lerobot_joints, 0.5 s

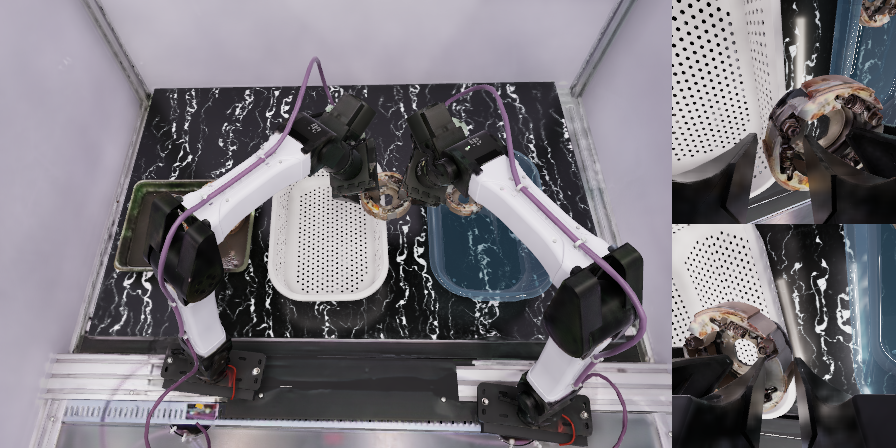R joints 36 101 93 -53 4 46, 329 -42 196, 44 24 -86, -10 -95 -31, 24. L joints -35 103 94 -53 4 -44, 328 40 186, 35 -32 -88, 8 -93 36, 40. Camera -161 -2 973, 47 10 -88, 13 -99 -4
{"right_j1.pos": 36.4, "right_j2.pos": 100.8, "right_j3.pos": 93.4, "right_j4.pos": -52.7, "right_j5.pos": 4.0, "right_j6.pos": 45.7, "right_grip.pos": 28, "left_j1.pos": -34.6, "left_j2.pos": 102.9, "left_j3.pos": 93.7, "left_j4.pos": -53.1, "left_j5.pos": 3.5, "left_j6.pos": -43.7, "left_grip.pos": 47}

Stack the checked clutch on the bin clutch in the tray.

{"right_j1.pos": 36.4, "right_j2.pos": 100.7, "right_j3.pos": 93.4, "right_j4.pos": -53.2, "right_j5.pos": 4.1, "right_j6.pos": 45.5, "right_grip.pos": 0, "left_j1.pos": -34.6, "left_j2.pos": 102.3, "left_j3.pos": 93.4, "left_j4.pos": -52.9, "left_j5.pos": 3.5, "left_j6.pos": -44.0, "left_grip.pos": 47}
